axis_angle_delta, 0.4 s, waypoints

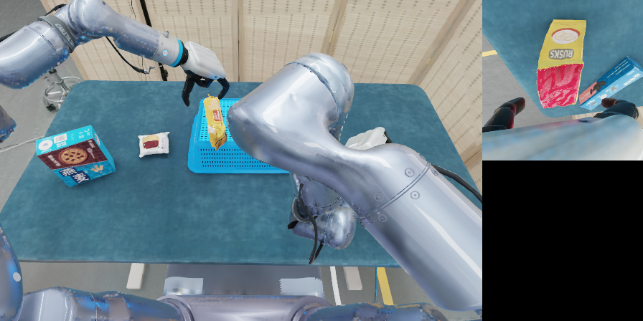R 349 -292 185, -5 -46 -89, 98 -18 4, 93, tips -8 76 136, -14 155 141, -21 81 86, -34 82 69, -52 82 66. L 516 115 238, -15 13 -98, 52 -84 -19, 81, tips -5 77 135, 7 146 145, 16 75 90, 28 82 72, 46 81 66. Camera -4 -2 704, 58 2 -82, 4 -100 0

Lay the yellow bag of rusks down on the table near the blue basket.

right position: 0.0 0.0 0.1; rotation: -0.74 -0.08 0.66 0.3; gripper: 10.1; thumb: 0.0 0.0 0.0; index: 0.0 0.0 0.0
left position: 0.5 -1.7 -0.2; rotation: 0.48 -0.20 -0.86 10.6; gripper: 8.0; thumb: 0.0 0.0 0.0; index: 0.0 0.0 0.0
